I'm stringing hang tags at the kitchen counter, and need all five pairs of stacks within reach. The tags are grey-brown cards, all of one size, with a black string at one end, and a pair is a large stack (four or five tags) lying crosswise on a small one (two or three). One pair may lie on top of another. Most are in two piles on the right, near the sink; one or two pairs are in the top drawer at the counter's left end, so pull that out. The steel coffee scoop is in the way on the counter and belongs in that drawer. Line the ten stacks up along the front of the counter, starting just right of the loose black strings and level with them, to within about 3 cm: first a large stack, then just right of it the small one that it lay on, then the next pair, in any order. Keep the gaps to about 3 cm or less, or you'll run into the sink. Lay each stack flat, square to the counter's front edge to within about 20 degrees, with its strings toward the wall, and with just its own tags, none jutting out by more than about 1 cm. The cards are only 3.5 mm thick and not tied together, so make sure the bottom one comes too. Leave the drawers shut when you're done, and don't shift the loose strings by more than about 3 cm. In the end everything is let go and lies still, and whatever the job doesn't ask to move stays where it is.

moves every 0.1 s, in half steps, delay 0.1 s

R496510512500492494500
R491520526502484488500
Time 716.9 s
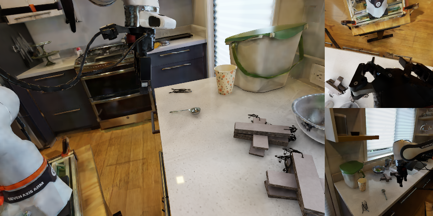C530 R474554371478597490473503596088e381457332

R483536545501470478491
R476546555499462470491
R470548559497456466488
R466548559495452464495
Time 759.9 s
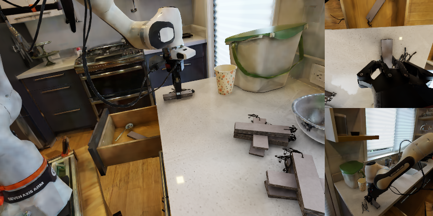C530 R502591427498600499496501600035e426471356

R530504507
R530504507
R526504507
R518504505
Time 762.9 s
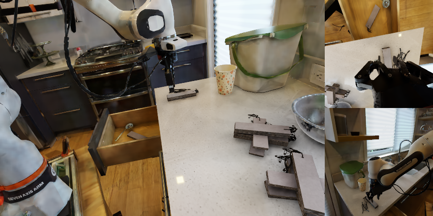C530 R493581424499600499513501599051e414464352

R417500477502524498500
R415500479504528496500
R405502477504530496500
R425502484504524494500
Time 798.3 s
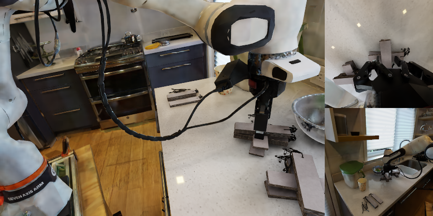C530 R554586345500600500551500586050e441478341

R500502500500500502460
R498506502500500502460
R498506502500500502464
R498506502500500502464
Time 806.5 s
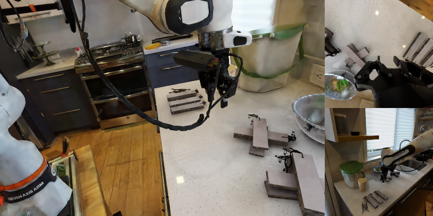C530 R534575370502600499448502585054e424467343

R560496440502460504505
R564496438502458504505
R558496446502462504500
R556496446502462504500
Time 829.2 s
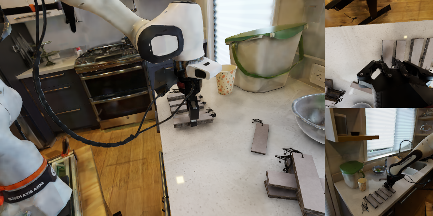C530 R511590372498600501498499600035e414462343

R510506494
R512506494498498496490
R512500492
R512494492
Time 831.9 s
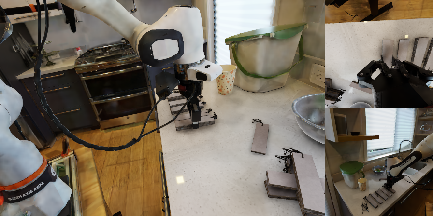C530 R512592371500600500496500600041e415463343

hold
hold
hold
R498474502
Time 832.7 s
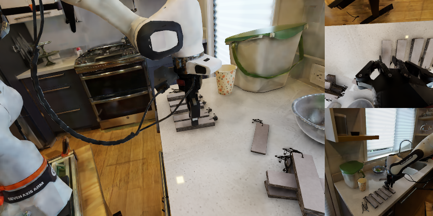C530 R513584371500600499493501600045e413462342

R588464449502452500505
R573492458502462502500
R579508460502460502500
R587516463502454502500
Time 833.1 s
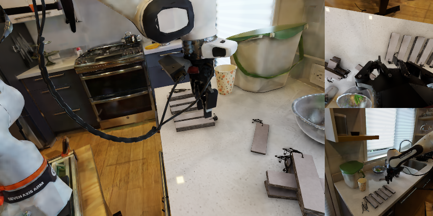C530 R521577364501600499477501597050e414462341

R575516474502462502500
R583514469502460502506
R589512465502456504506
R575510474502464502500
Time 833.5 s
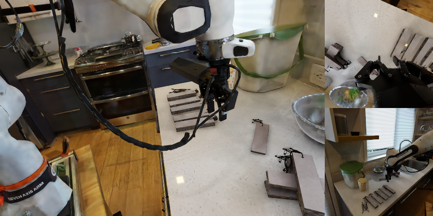C530 R530578358501600498457502590056e421465341

R585510467502460502500
R587512467504458502500
R577512474504462502500
R575512474504464502506
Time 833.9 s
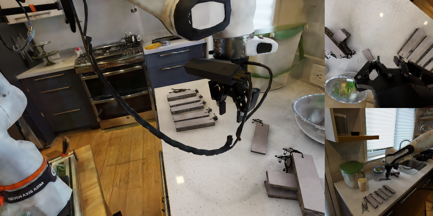C530 R539577353501600498441502581056e427468340

R569512478504468502506
R565512482504468502505
R562512486504472502500
R552512492504478502500
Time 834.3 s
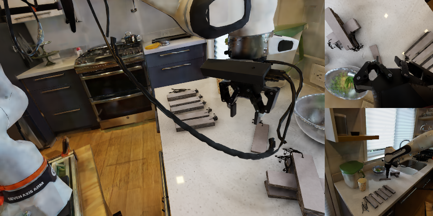C530 R546577349501600497431502572062e432471340

R546514495506480502500
R542514497506482502500
R540512497506484502500
R538512497506484502500
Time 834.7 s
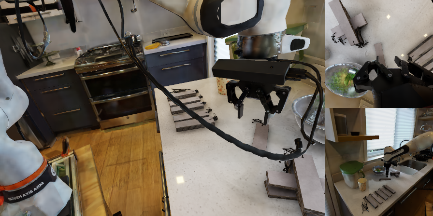C530 R550578347500600497426502567062e436474339

R538512499506484500500
R536512499506486500500
R530514503506488500500
R524514505506492500500
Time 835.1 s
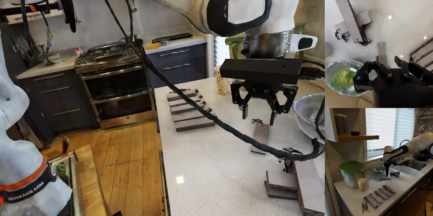C530 R552577346500600497423502564062e437475339

R520514507506492502500
R518514507506494502500
R518512505506494500500
R518512505506494500500
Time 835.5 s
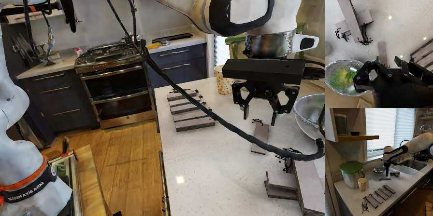C530 R553578346500600498422501563062e438476339

R516512505504496500500
R514510504
R508506504
R504500504
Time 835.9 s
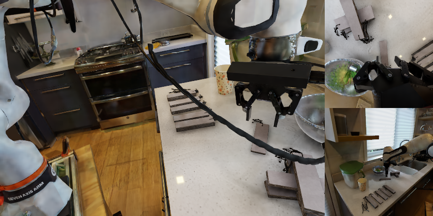C530 R555579346500600499421500562062e440477339

hold
R498496500
R496496500
R494498498
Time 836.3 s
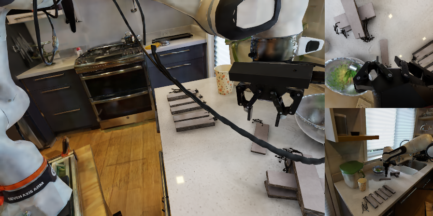C530 R555579346500600500421500561062e441478339

R494498498
R494498498
R494498498
R494498498
R494498498
R496522500
R498540500
R500550500
R506556502
R512554502
R516550504
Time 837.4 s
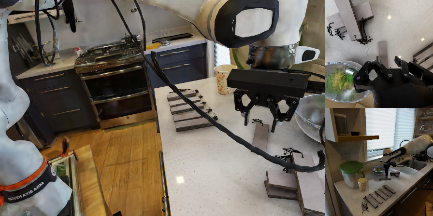C530 R553584346498600499421499562062e441479339

R516542504
R516536504
R516532504
R516526504
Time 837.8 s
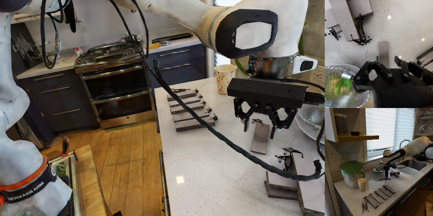C530 R553589346497600499421498562062e443480339

R514526504
R514528504
R514528504
R514524504
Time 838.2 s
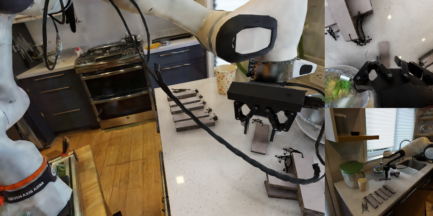C530 R554592346497600499421499562062e444481339

R514518504
R514514504
R514512504
R512512504
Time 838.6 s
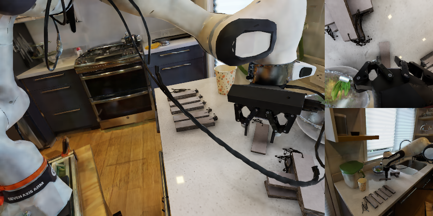C530 R554593346499600499421500562062e444481339

R506508504
R504506504
hold
hold
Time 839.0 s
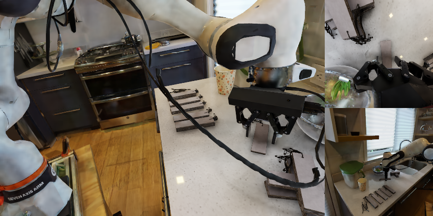C530 R555594346500600499421500561062e445482339

hold
R500498500500500500460
R500498500500500500460
R500498498500500500460
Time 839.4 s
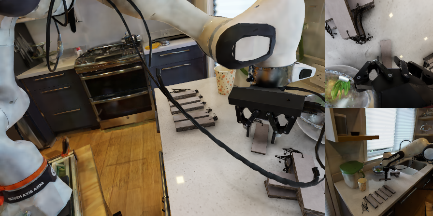C530 R555594347500600500421500561054e445482339

R498502496500500500460
R498504496500500502461
R498506496500500502465
R498506496500500502465
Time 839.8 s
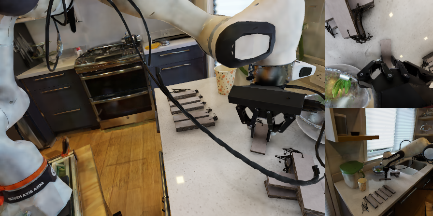C530 R556593347500600500421500561036e444481339

R498506496500500502465
R492478496500502502490
R486452498500506502490
R456428505500520502490
R426406514500534502490
R401412521500546502490
R385430526500552502490
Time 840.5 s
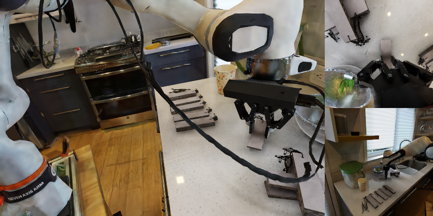C530 R552587348501600500430500571036e440477339

R377452526498554502490
R379468524498556502490
R385476522498556498490
R391478519500558496490
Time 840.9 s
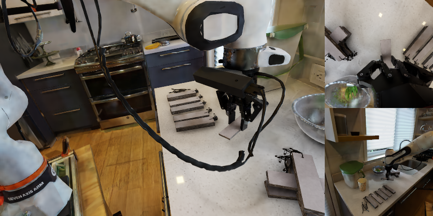C530 R539583352498600500448499586036e430470340

R392476517500558496490
R392474517500556496490
R396482517498556496490
R404490517498552496490
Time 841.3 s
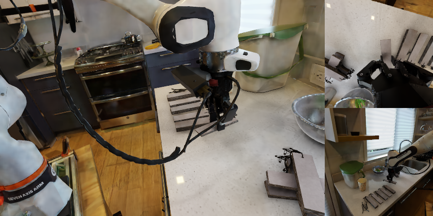C530 R524583355498600500478499598036e419464340

R424494512498538494490
R448506506498524494490
R468514499498514494490
R480518497498508496490
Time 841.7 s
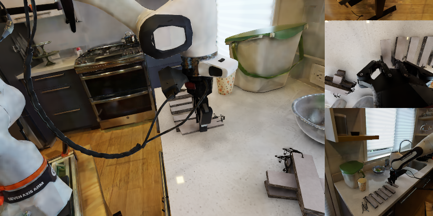C530 R515586357498600501494499600036e413462340

R488516496498506496490
R492512498498504496490
R496510500
R500506500
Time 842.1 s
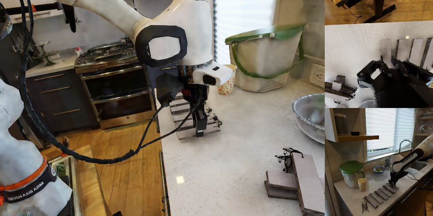C530 R513589357499600501496499600036e413462340

R502506500
R502506502
R502508502
R502506502
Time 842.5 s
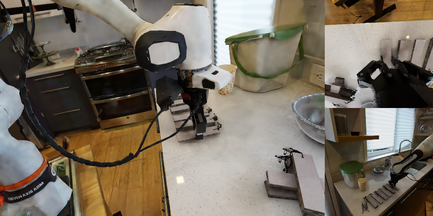C530 R513591357499600501496499600036e414462340

hold
R504496502
R504492502
R502492502
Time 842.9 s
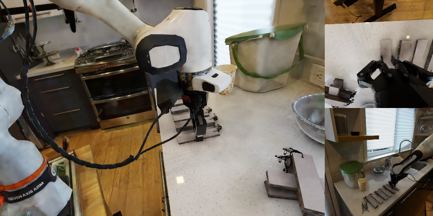C530 R513593357499600500497499600035e415462340

R502492502
R500492500
R500492498
R500492496
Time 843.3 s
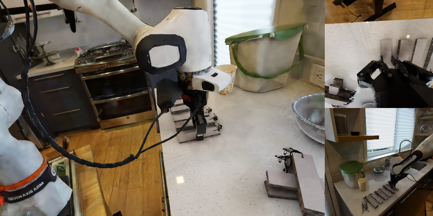C530 R513593357500600500497500600035e415462340

R500494496
R498494498
R498496500
hold
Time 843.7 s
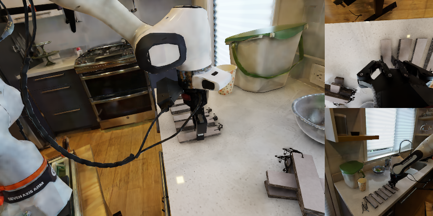C530 R514592357500600500497500600035e415462340

R496500500
R496502500
R496502500
R496502500
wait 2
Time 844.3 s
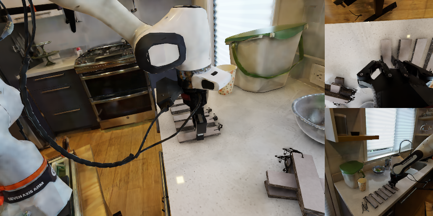C530 R513592357500600500497500600035e414462340

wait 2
R500498500500500500514
R500498500500500500509
R500498500500500500509
hold
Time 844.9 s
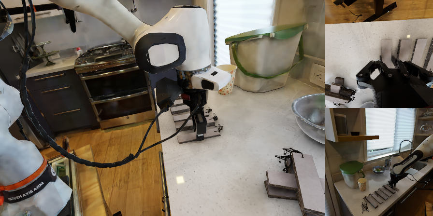C530 R513592357500600500497500600043e414462340

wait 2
R498472500
R498444500
R508406490500494502500
R521376477500488502500
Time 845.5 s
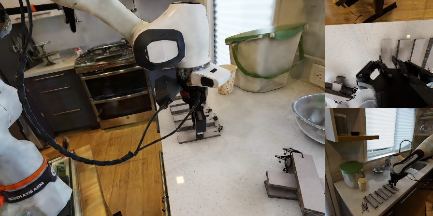C530 R513587357500600500496500600044e411461339

R541396455500476500500
R556428434500466500500
R558466430500464502500
R566490426500460504507
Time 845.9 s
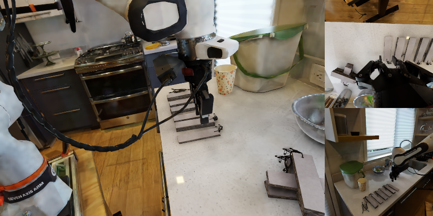C530 R518572350502600500485501599044e407460337

R572500428500458504507
R572504436500460504505
R578504436502458504500
R580502433502456504500
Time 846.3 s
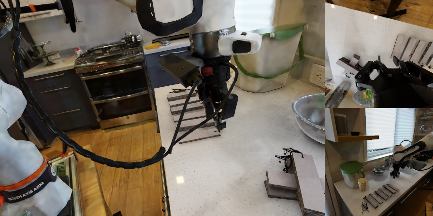C530 R525571339502600498467502595051e412461336

R576500440502460504500
R578500440504460504505
R582500437504458504505
R578500444506460504505
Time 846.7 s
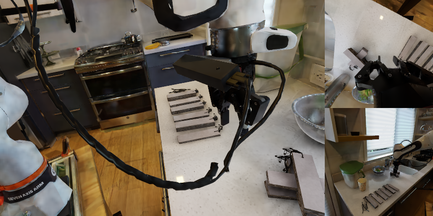C530 R533569329501600497450503587056e419464335

R580502439506460504500
R584502437506458504500
R580502441504460504500
R578504444504460502506
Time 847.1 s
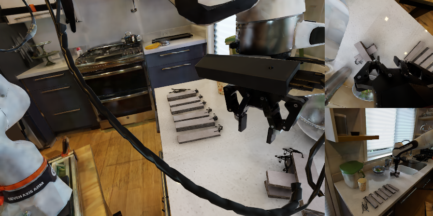C530 R541567319501600497435502576056e425467333

R574506450506464502506
R569506458506466502500
R563508464506472502500
R553508474506476502500
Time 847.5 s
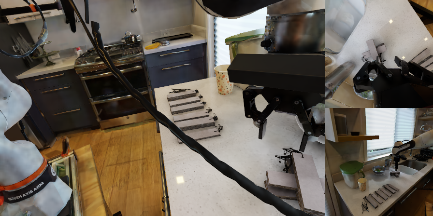C530 R548566311500600497424502565062e432471332

R547510483506480502500
R544510487508482502500
R540510489508484502500
R538510489508486500500
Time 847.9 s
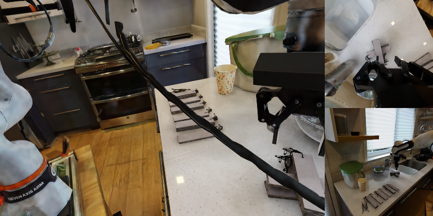C530 R551565307500600497420502560062e435473330

R536512491508486500500
R536512491508486500500
R534512495508486502500
R530512499508488502500
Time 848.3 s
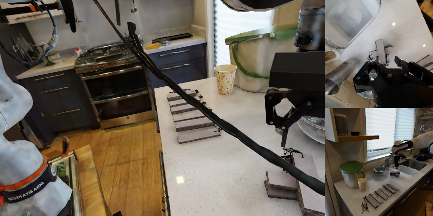C530 R553565305500600497418502557062e437475330

R526514503508492500500
R524514505508494500500
R522514507508494500500
R522514507508494500500
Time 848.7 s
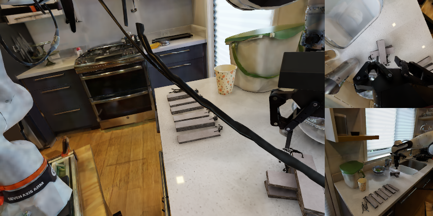C530 R554565305500600497417501555062e438476329

R518514505506496500500
R514510502
R508506500
hold
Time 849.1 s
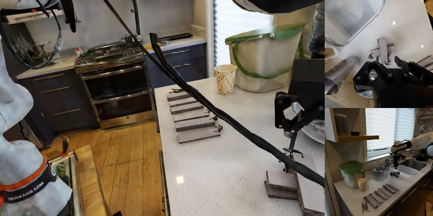C530 R556567305500600500416500554062e440478328

R498496502
R496494502
R496496502
R494498500
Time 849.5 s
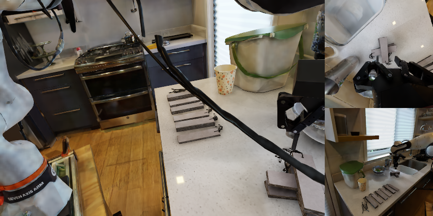C530 R557567305500600500416500554062e441478328

R494498500
R494498500
R494498500
R494498500
R494498500
R492520496
R492542490500498500500
R492562488
R500568486
R506568488
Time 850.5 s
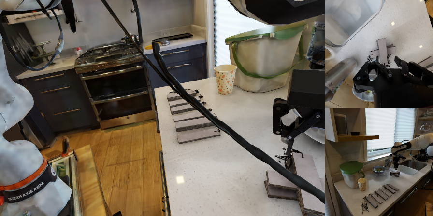C530 R555571305498600500416498554062e441478328

R512554492
R514548494
R516540496500498494500
R516536498500498494500
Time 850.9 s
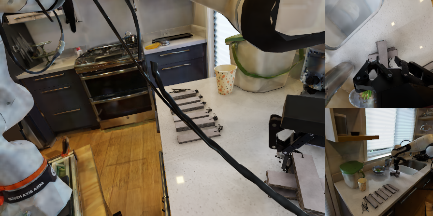C530 R554578304497600500416498553062e442479328

R518534497500498494500
R518534497500498494500
R518534497500498494500
R518534497500498494500
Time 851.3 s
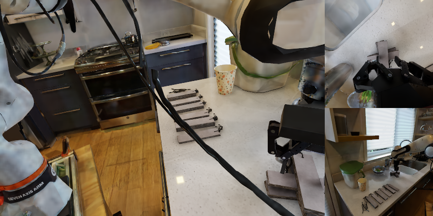C530 R554582304497600500415498553062e443480328

R516530498
R516524498
R516518498
R518514497
